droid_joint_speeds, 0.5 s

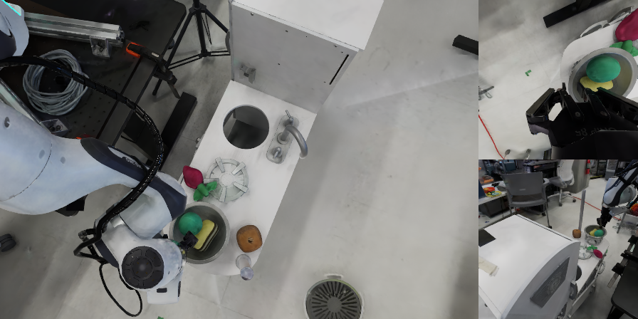R joints -24 66 1 -89 -3 157 -5, 589 -251 102, 0 1 -100, 28 96 1, 33. Camera 702 -129 1021, -10 19 -98, 89 46 0

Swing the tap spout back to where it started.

[0.00, -0.16, 0.00, -0.13, 0.00, -0.03, 0.00, 0.63]
